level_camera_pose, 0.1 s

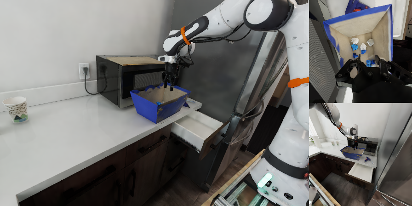R 132 323 940, 1 100 0, 58 -1 -82, 59. Camera 496, 5 43 90, 99 -13 0
R533581485501600500558499418059

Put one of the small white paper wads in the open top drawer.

R533590485501600500558499419059
